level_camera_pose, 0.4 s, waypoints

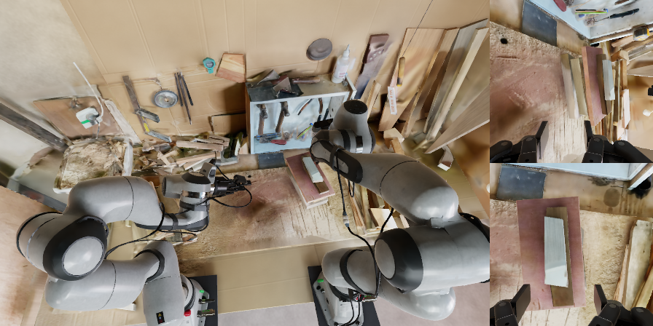R 314 913 617, -1 99 13, 97 -2 23, 75. L -21 967 530, 77 55 31, 57 -82 6, 44. Camera 1174, -2 83 55, 100 2 0
R578728404499599513597498523075 L495742383577555531557418506044

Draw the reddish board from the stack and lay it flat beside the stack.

R574737409499600506596499527074 L518753395588535533536407504044
